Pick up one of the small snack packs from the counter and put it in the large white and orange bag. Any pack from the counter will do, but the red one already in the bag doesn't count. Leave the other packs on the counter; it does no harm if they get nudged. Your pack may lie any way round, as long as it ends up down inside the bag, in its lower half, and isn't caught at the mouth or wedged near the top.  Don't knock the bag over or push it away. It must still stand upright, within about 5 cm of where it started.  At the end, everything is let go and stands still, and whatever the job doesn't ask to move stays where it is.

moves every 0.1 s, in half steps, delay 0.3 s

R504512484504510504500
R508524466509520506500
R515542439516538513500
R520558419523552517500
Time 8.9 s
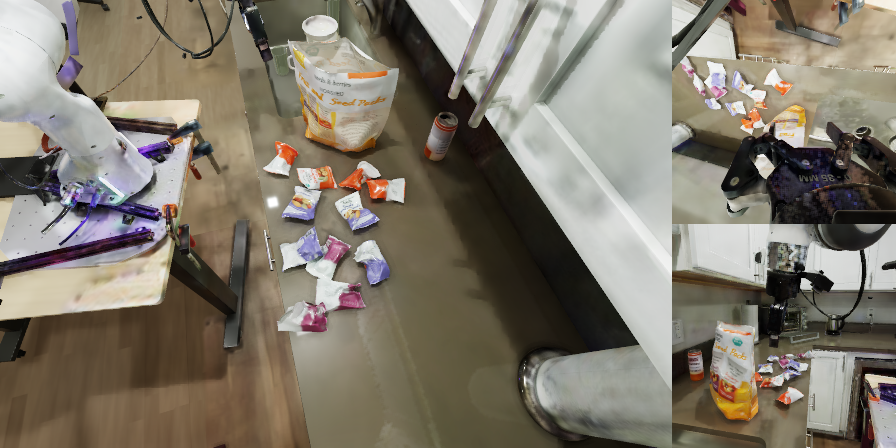C561 R461613422519597483467523592088e347505385

R524568409529564522500
R527572409533570524500
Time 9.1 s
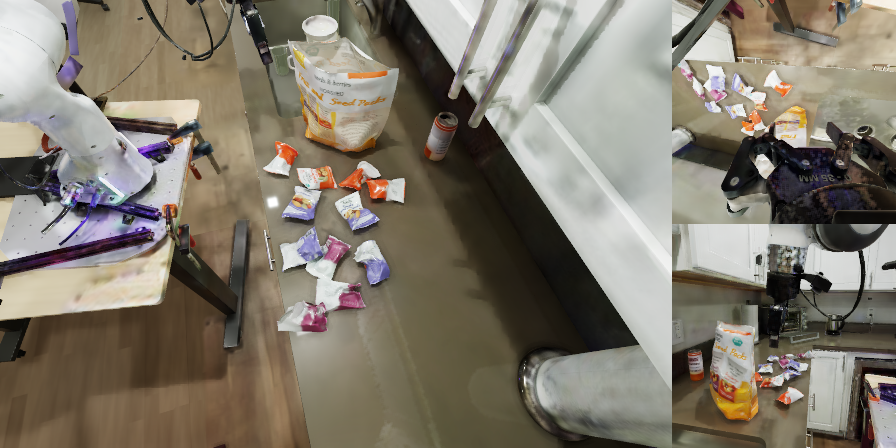C561 R461614421518597483470521593088e348505385

R530570415533574524500
R533566420533576524500
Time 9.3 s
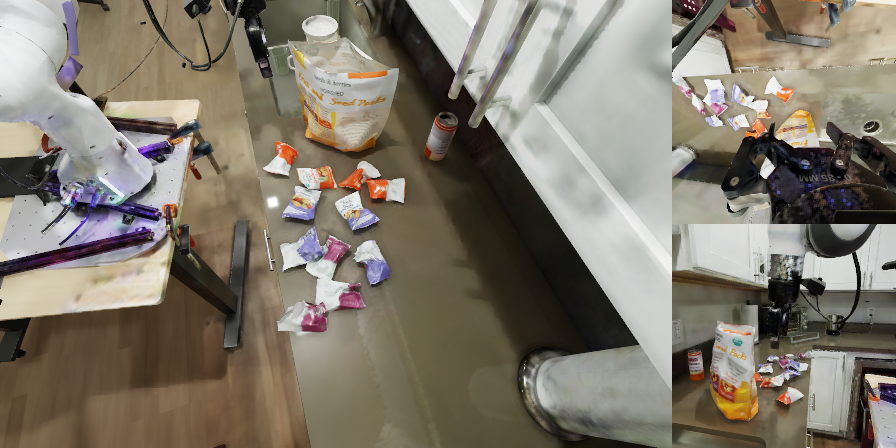C561 R462619413510599488483514598088e352504385

R537560427531576525500
R539558429533578527500
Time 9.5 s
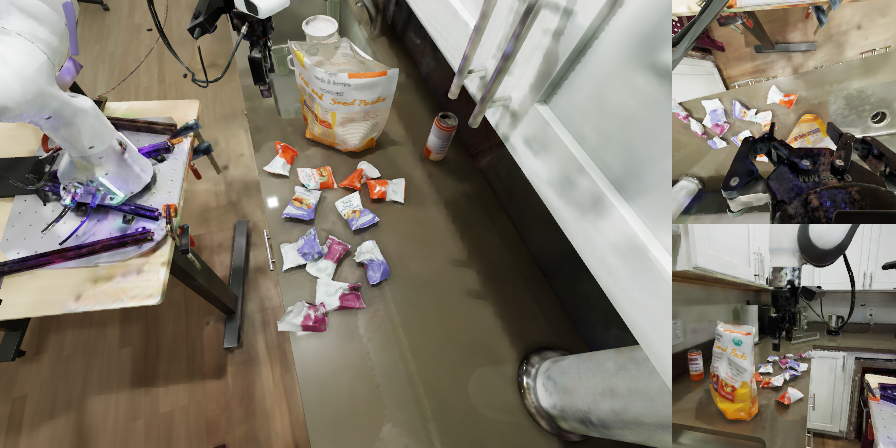C561 R463624405502600495500505600088e357504384

R537558430533578527500
R535556430533576529500
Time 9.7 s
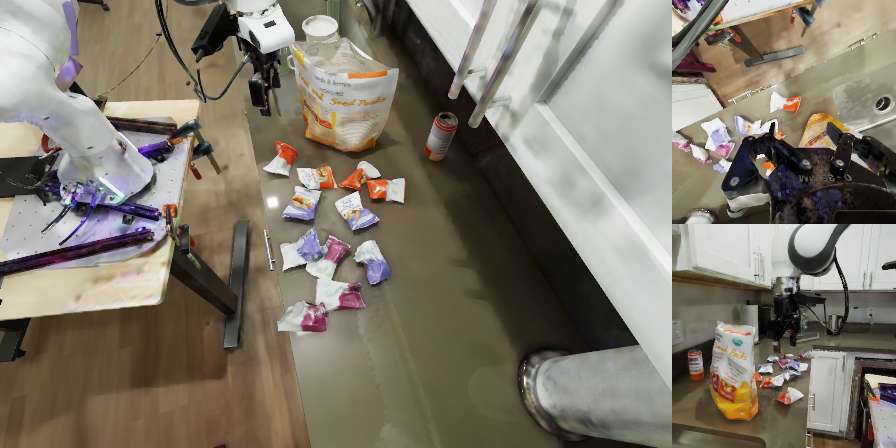C561 R464629399495600504519497598088e364504383

R535554430534576531500
R535554430533576532500
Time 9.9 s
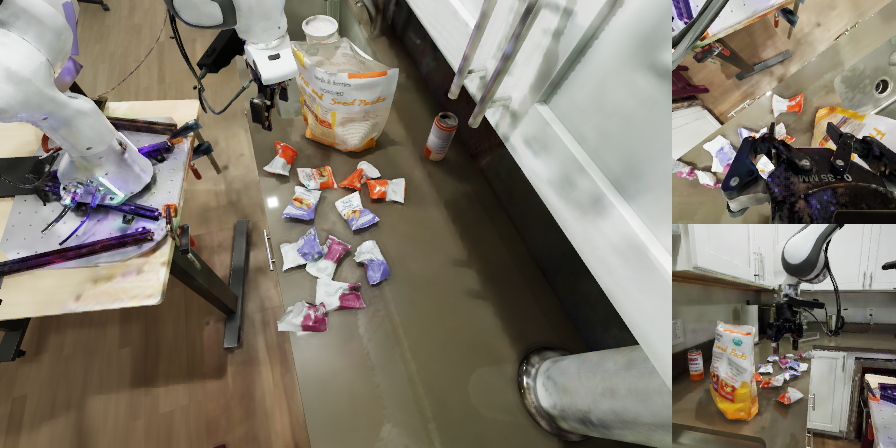C561 R466633393492599514539490592088e371504382

R536554429534576531500
R537556427534576531500
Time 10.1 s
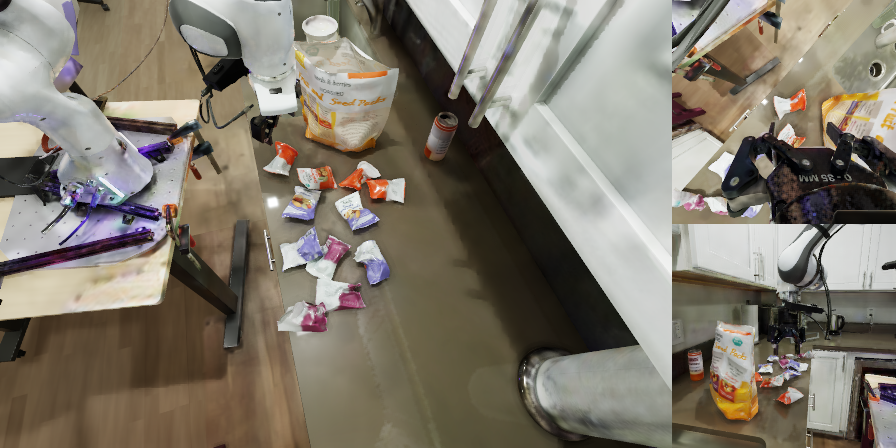C561 R468638387489596524556486581088e378505380

R539558426536576532500
R542560423536576532500
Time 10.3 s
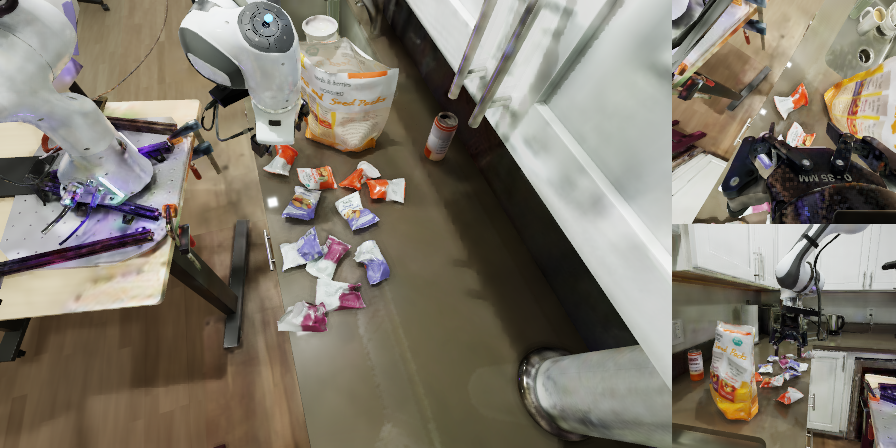C561 R470642382489593535572484567088e385507378

R544560420534572531500
R546562419533568529500
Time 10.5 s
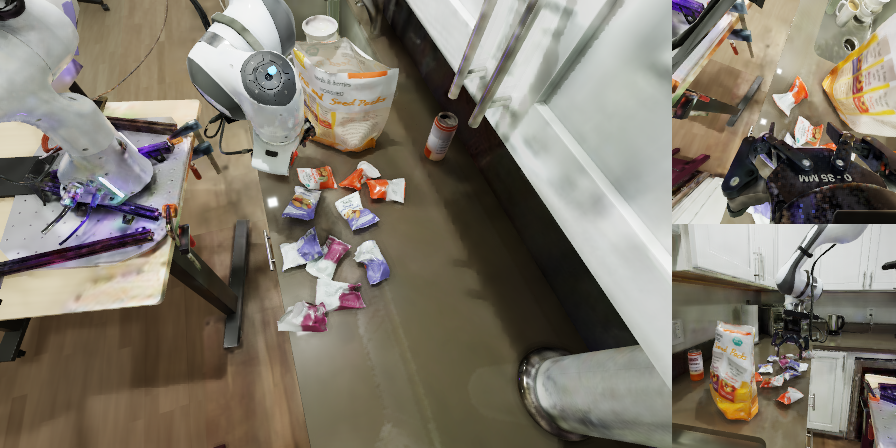C561 R472646376490589545585484550088e392509374

R542556426530560527500
R540552433526552522500
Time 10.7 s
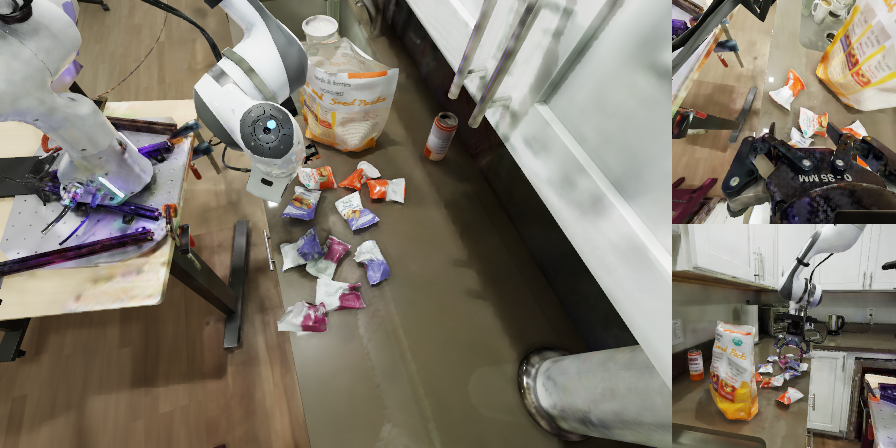C561 R474651370494584554594486531088e398512370

R533538449521538518500
R529528461517528514500
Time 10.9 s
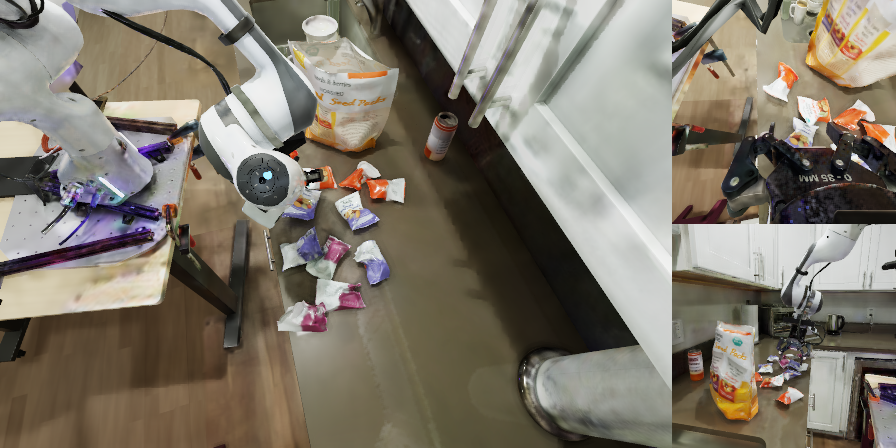C561 R476654365498580559598490518088e403515367

R522512480511518508500
R517502491509512506500
